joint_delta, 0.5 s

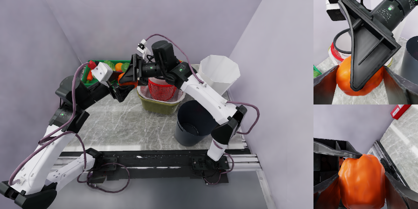R joints 44 103 113 -31 -34 48, 267 119 402, 15 94 -29, 45 -33 -83, 65. L joints -25 51 62 -8 25 5, 255 115 424, 65 -76 5, -75 -65 -10, 74. Camera -124 6 864, 51 -2 -86, -1 -100 2

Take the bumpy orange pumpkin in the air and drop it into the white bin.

R500500500500499500460 L502500495505502500515
